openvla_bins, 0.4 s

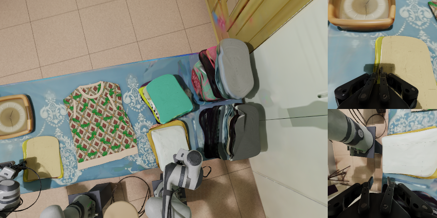R 165 341 1185, 6 33 94, -25 -91 33, 50. L -992 382 1338, -6 -29 96, 99 -17 1, 9. Camera 1437, 0 -10 -100

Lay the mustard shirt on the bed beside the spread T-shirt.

128 128 128 128 128 128 143 120 131 138 128 128 128 0
